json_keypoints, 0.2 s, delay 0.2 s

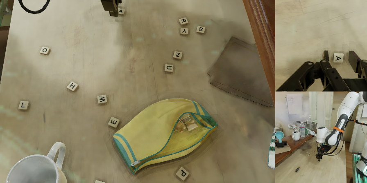R 433 114 26, 0 0 -100, 15 99 0, 42. Camera 503 -414 564, -2 47 -88, 100 1 -2
{"arm": {"points": [433.2, 113.8, 145.6, 428.4, 83.7, 25.5, 437.4, 144.6, 25.7]}}

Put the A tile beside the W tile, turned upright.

{"arm": {"points": [442.5, 117.5, 133.5, 437.5, 86.4, 13.7, 446.5, 147.3, 13.4]}}
